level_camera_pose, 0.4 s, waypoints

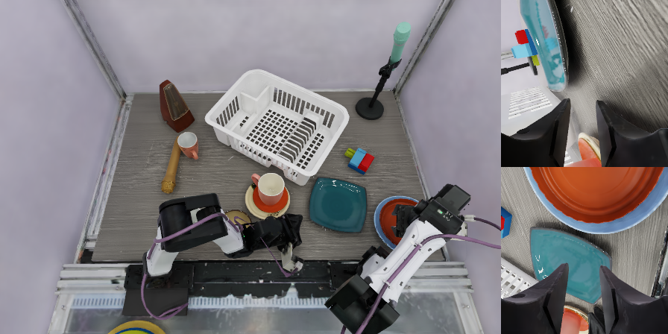R 398 828 295, 25 92 32, -11 35 -93, 33. L 133 939 336, 83 47 29, -42 88 -22, 27. Camera 966, -2 87 50, 100 2 0
R599707324525592532489535407033 L533735334583547529458588478027

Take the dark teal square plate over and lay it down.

R599707324525592532489535407034 L534733334585544529460589481026
